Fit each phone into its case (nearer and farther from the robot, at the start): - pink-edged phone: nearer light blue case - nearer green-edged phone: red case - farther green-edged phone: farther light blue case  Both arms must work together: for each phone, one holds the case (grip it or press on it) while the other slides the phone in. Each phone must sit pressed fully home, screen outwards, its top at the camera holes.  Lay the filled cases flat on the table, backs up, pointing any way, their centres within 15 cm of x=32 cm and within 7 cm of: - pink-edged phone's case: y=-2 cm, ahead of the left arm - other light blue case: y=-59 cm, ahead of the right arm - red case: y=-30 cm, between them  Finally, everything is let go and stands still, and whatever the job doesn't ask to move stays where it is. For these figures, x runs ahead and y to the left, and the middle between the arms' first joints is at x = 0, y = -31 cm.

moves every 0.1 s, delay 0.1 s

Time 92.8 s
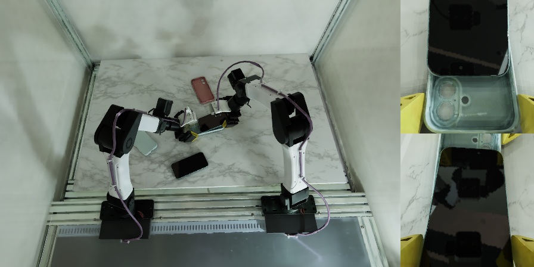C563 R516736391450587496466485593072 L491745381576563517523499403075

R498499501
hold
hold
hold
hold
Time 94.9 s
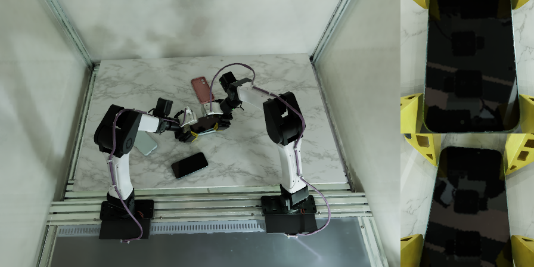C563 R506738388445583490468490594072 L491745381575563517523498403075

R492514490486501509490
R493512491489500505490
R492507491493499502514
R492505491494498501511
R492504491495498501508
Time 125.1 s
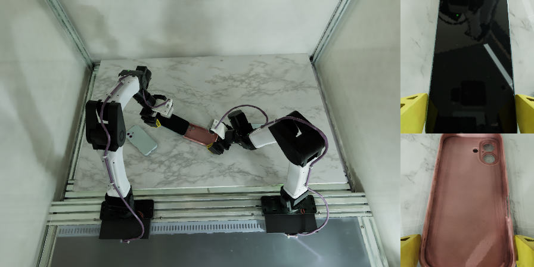C563 R507745371430566526535499594075 L463730383537592490461506408071

R502501498 L551490507513502491490
R502501498 L534493511512500492490
R502501498 L524496513511499492490
R501501498 L518496511509499493490
R501501498 L516497508508500495490
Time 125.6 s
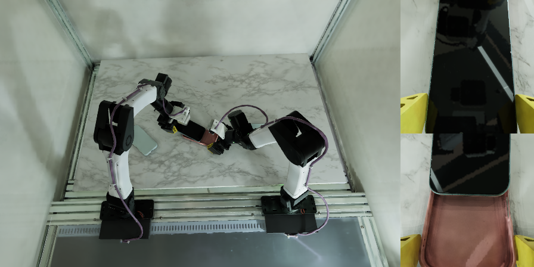C563 R507745371430566526534499594075 L474735381540591492460510409071

R501501498 L514491508507501495490
R502501499 L512490508507501496490
R501501499 L511489509507501496490
R501501498 L511489509507501496490
R501501498 L510488509507501496490
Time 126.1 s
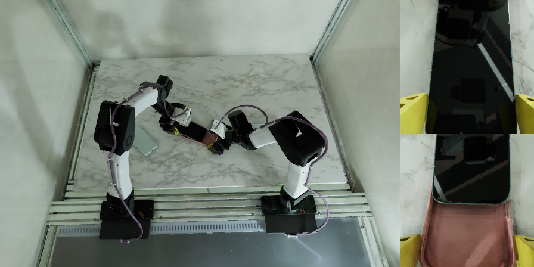C563 R507745371430566526534498594075 L475736381541591493460510409071

L510488509507501496490
L509489508506501496490
L507489507505501497490
L503490506504500497490
L501491504503500498490
L500493503
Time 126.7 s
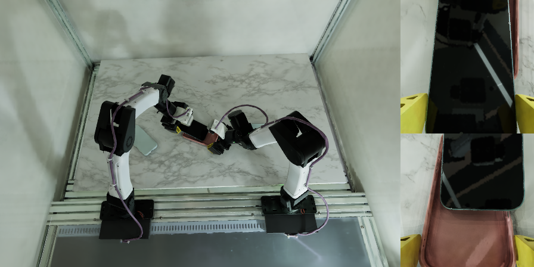C563 R507745370430567526535500594075 L478735382542591497459516410071

L500496501
hold
hold
hold
L501502499499499500490
L502504498499497501490
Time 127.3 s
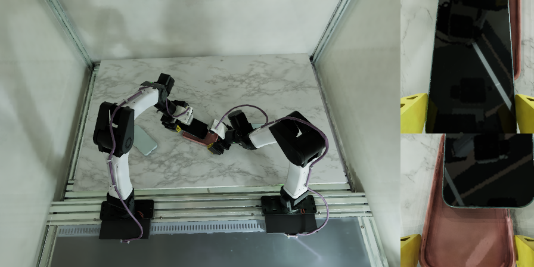C563 R507745370430567526535500594075 L478733383543590498459518410071

L503506495498498502490
L503508492498499502490
L503507493
L502506495
L500503498
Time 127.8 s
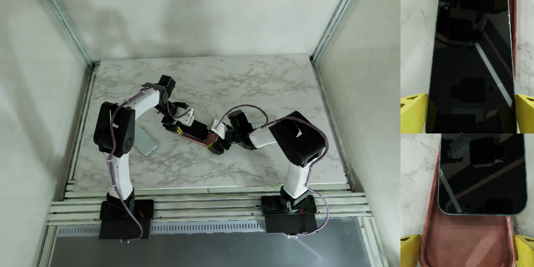C563 R507745370430567526535500594075 L479735381543590496461515409071

L500503499
L500503499
L500503499
L499503498
L499502499
hold
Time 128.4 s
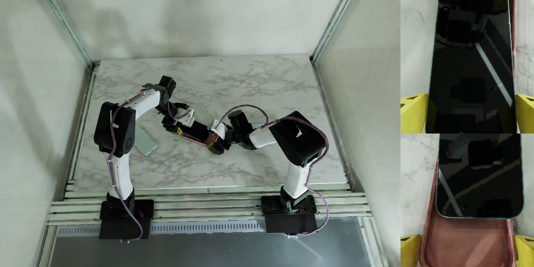C563 R507745370430567526535500594075 L479735380543590496461515409071

hold
hold
hold
hold
hold
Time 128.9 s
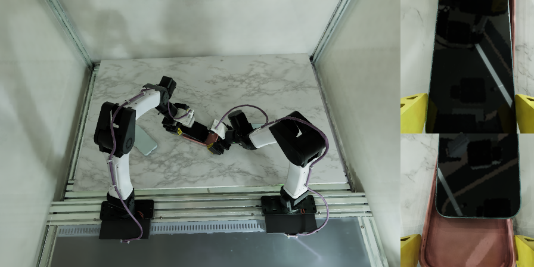C563 R507745370430567526535500594075 L479736380542591496461514409071

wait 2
L498501499500499502490
L496503499499499503490
L496504497499500503490
L496505495498500503490
L496505490497501503490
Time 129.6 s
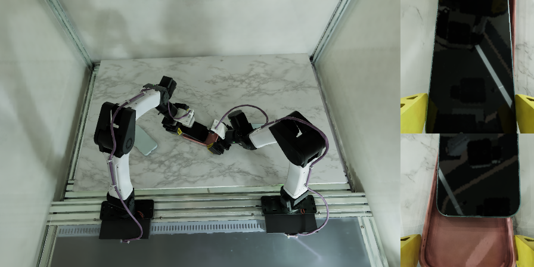C563 R507745370430567526535500594075 L478736380541591497461514409071

L496505484495501503490
L497506482494501503490
L498506481493501503490
L506507481491499502490
L513508479489498501490
L520509478487498500490
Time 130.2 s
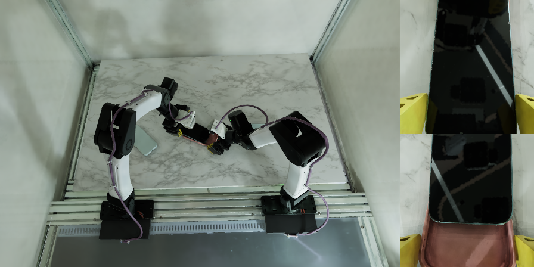C563 R507745370430567526535499594075 L480736378540591495461512409071

L526511477486499500490
L526512479484501496490
L525514481482502491490
L514520486480500489490
L507524491479498489490
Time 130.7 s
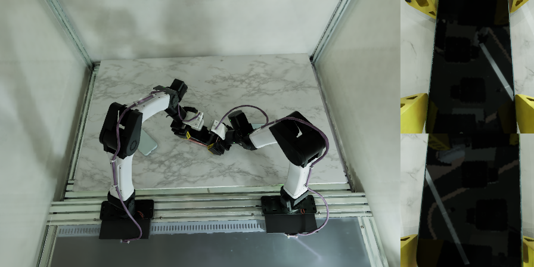C563 R507745370430567526534499594075 L488736375543590490461508408071

L506522492482499491490
L506519493486500494490
L507514492490501495514
L507513492491501496512
L507513492492501496509
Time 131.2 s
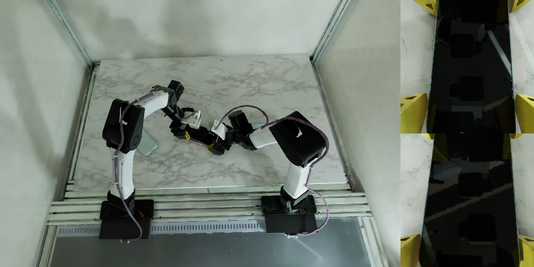C563 R507745370430567526533498594075 L487739375549585482464501407078

L504514493493501498500
L503515494493501499500
L502516495493501500500
L500505491492501500500
L498490487491501501500
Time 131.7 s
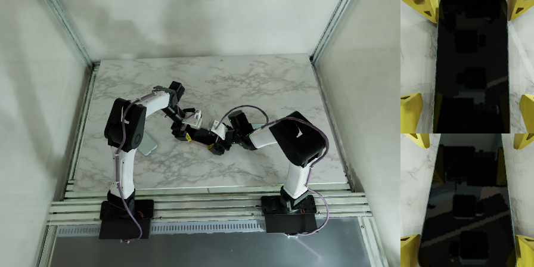C563 R507745370430567526533498594075 L489741374551583478464497407082

L505474493495500495500
L513465501498499489500
L517471501498498485500
L518476501497498482500
L514483500497497485460
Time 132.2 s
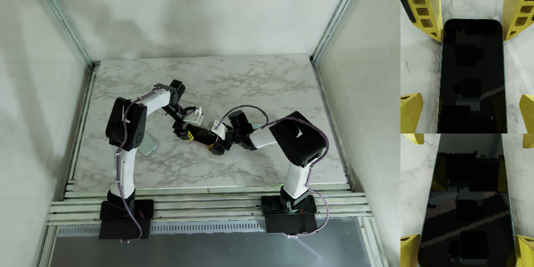C563 R507745370430567526533498594075 L493736373558577474464496407082

L509490500498497489460
L504499501500498493460
L500507501501498496478
L496521502501498500488
L493535501501498503500
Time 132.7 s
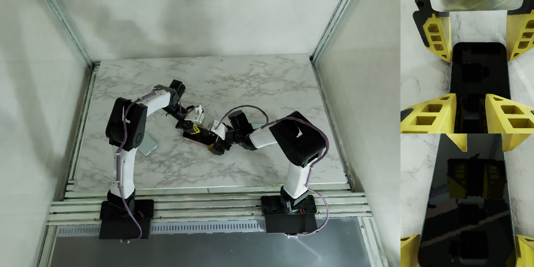C563 R507745370430567526533498594075 L496734374567570474464500407023

L489544497498498507500
L484551492495498510500
L484541493496498510500
L483536492496498510500
L484532492496498510500
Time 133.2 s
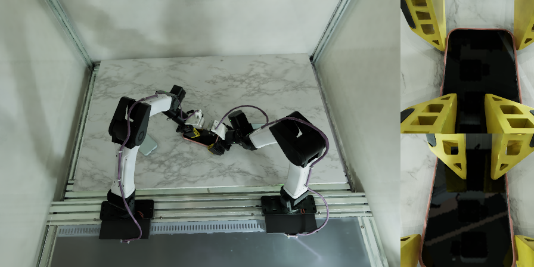C563 R507745370430567526533498594075 L496742373567570474465499406023

L483532493497499510500
L483532493497499511500
L483532493497499511500
L483532493497499510500
L483532493497499510500
L483532493497499511500
L484532492497499511500
R499500501499501500490 L481521490495500508500
L477509488494501506500
R501493499497501499490 L472487496504501499500
R503487497496501498490 L467464505514500493500
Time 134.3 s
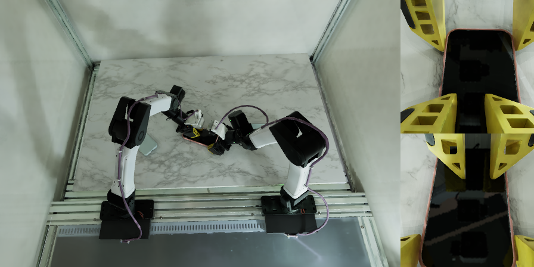C563 R507745370430567526534499594075 L495742373567569473465498406023

R504457492492501498490 L460448497526498487540
R504428488490501499490 L460433490538497483540
R494409492487503509490 L465430478543497480540
R480398500488504521490 L470434476546498480532
R471401504485507530490 L474440480546499481522
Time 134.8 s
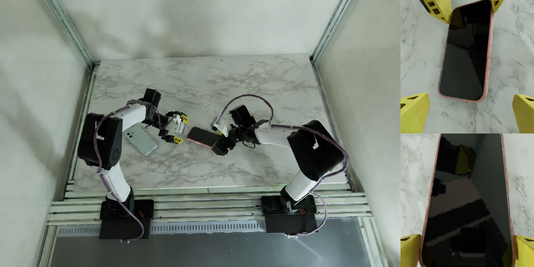C563 R512735363437576515542518589075 L480725365578563497472530409078

R470406502482508534490 L476443482545499482507
R470406501481508537490 L482441489547499483500
R469401503482509539490 L485439491548499484500
R469394505484509541490 L490437495550499486500
R469389506486509543490 L492436498552498487500
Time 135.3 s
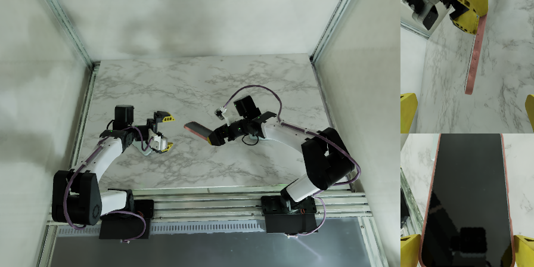C563 R508720358423564503553561559075 L471704356588539528486576437092

R470384506489509544490 L496436501552497489500
R473384504490509544490 L498437504551496490500
R477393498489509544490 L501449506541497492500
R480401495489509543490 L503463505531497494500
R481416491491508541490 L503478503519498496500
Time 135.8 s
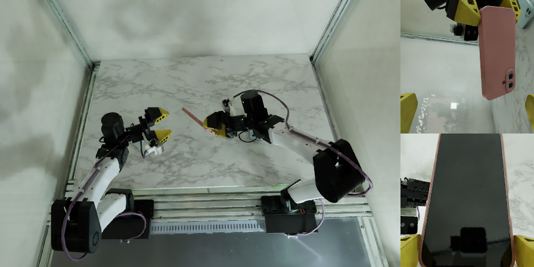C563 R502702357408539506539591511075 L471687357590509542497599485092

R483424489495508540490 L501490502510498498500
R486433490506505534490 L498495503505496499500
R489437492515502529490 L497497502503496499500
R491432498524500525490 L497498502503496499500
R492432501528499522490 L497498502503496499500
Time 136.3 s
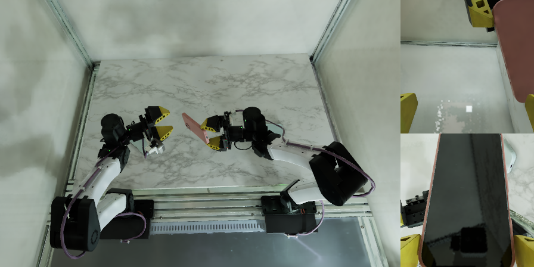C563 R498702350403523510520594474075 L473684357591504541498600495092

R493435502529498519490 L497498502503496499500
R494440501529498517490 L497498502502496499500
R495443500528498516490 L497498503502496499500
R495444500528498516490 L497496503502497499500
R496446500527498515490 L498496502502497500500
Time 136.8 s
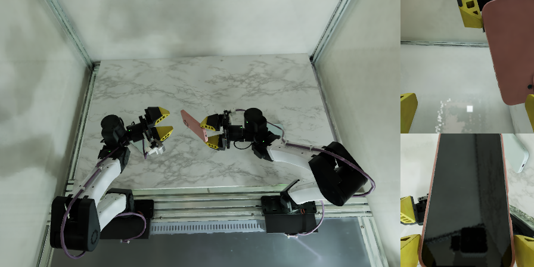C563 R497699351402518511515596476075 L472684356591503541499600496092

R497449501525498514490 L498497502
R498454501522499512490 L499499502
R498459501519499511490 L499501501
R498466501515499509490 L500502501
R498475501511499507490 L500502500
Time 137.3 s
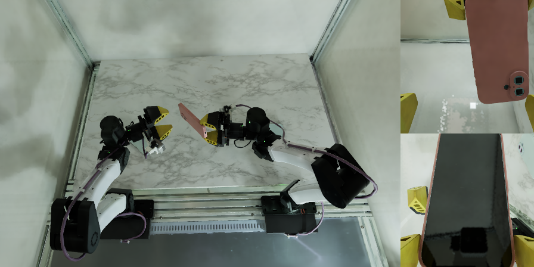C563 R496691351401510512509599490075 L472683357590502543499600498092

R499483500507499505490 L500502500
R499490499504499504490 L500502500
R500494499502499502490
R500497500
hold
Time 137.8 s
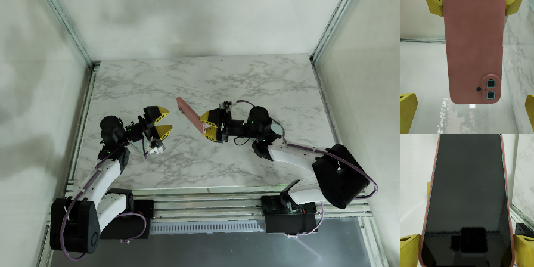C563 R496685352401503512503600499075 L472683357590502543499600497092

hold
R500502501
R500502501
R500502501
R500502501
R500502501
